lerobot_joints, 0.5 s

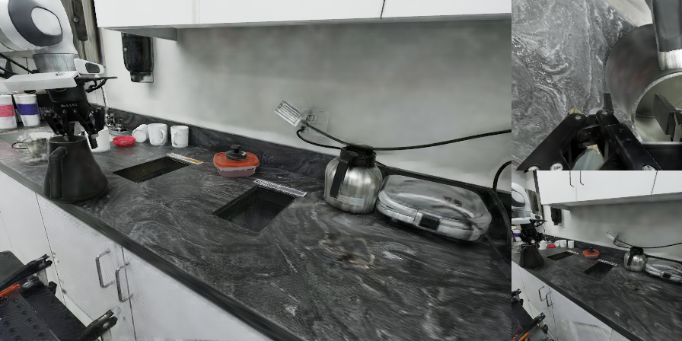R joints 16 -19 18 -148 -2 131 -3, 360 210 142, 7 -10 -99, -59 80 -12, 45. Camera 46 -507 348, 80 48 -36, 53 -84 7
{"j1.pos": 15.7, "j2.pos": -18.8, "j3.pos": 17.9, "j4.pos": -148.1, "j5.pos": -2.3, "j6.pos": 130.6, "j7.pos": -3.4, "grip.pos": 50}

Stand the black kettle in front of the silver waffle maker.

{"j1.pos": 15.7, "j2.pos": -18.7, "j3.pos": 17.3, "j4.pos": -148.2, "j5.pos": -2.3, "j6.pos": 130.7, "j7.pos": -3.7, "grip.pos": 0}
